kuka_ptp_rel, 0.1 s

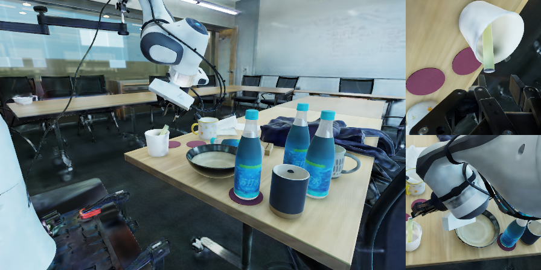R joints -4 13 31 -134 59 151 -63, 480 309 157, 5 58 -81, -60 67 45, 37. Camera 91 -380 325, 60 74 -30, 78 -62 0

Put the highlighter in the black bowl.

PTP_REL {A1 -0.09, A2 0.03, A3 0.11, A4 -0.03, A5 0.01, A6 0.05, A7 -0.03}
GRIP(35.9)
